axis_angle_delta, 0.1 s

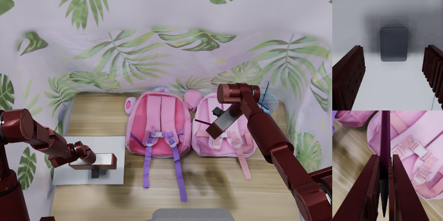R 417 -142 255, 5 14 -99, 69 -72 -7, 5. L 309 327 54, 1 0 -100, -1 100 0, 44. Camera 55 45 1228, 40 1 -92, 0 -100 -1

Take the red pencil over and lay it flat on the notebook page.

right position: -4.0 7.8 1.4; rotation: 0.09 -0.21 0.97 13.8; gripper: 0.1
left position: 0.0 0.0 0.0; gripper: 4.4
